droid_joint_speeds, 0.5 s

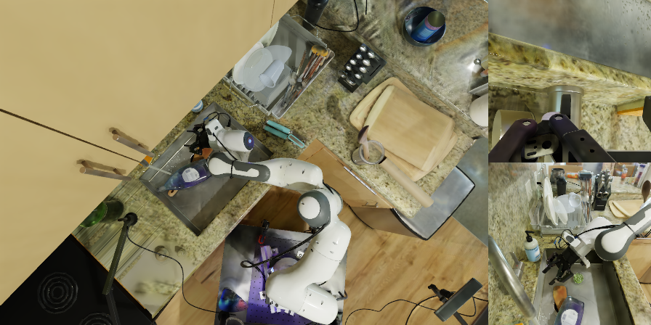R joints -17 70 61 -107 -10 175 -73, 550 527 203, 5 82 -56, -100 5 -3, 63. Camera 299 228 1504, 13 2 -99, 12 -99 -1

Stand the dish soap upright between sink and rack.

[0.20, -0.06, -0.10, 0.05, -0.05, -0.28, -0.04, 0.35]
